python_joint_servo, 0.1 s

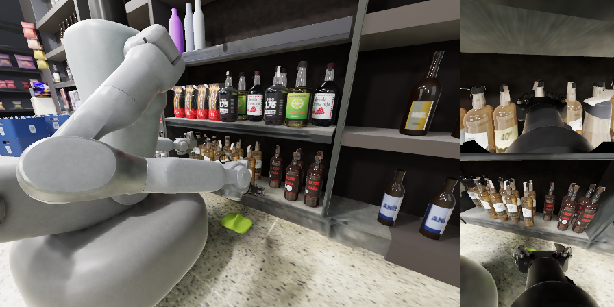R joints -107 76 56 114 8 -14 -32, 300 -342 127, 78 20 -59, 27 -96 3, 97. L joints 46 -69 -5 -72 -24 -13 -6, 702 177 242, 98 -18 1, -18 -98 0, 29. Camera -320 -655 517, 79 54 -29, 56 -83 0
right.servo_j([-1.874, 1.328, 0.979, 1.996, 0.142, -0.249, -0.558])
right.gripper.move(0.097)
left.servo_j([0.796, -1.198, -0.090, -1.263, -0.426, -0.219, -0.107])
left.gripper.move(0.029)

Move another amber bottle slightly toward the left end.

left.servo_j([0.794, -1.198, -0.091, -1.263, -0.424, -0.221, -0.109])
left.gripper.move(0.000)
